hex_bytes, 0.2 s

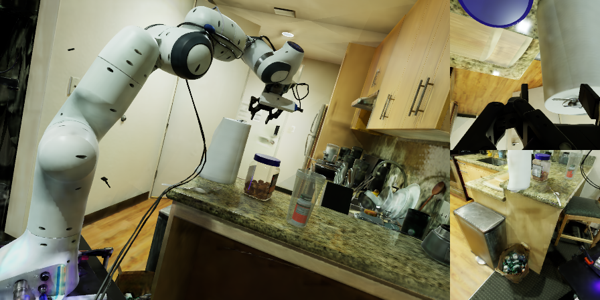R 157 26 1237, -8 79 61, -100 -3 -10, 61. Camera 341, 4 15 99, 97 -26 0

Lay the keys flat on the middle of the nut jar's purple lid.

6FC88387F78B7966FE4CC
